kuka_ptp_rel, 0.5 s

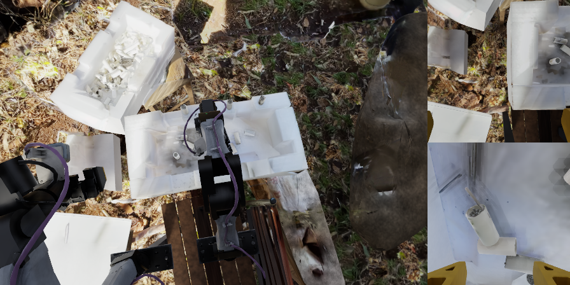R joints -1 124 82 -55 15 -100, 360 -200 61, -13 -27 -95, 97 15 -18, 46. L joints 12 77 98 -84 6 11, 275 194 385, 47 0 -88, 0 -100 0, 93. Camera 167 -130 973, 23 -3 -97, -16 -99 0

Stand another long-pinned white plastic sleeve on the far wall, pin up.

R: PTP_REL {A1 -0.10, A2 -0.09, A3 -0.12, A4 0.24, A5 -0.15, A6 -0.22}
R: GRIP(46.5)
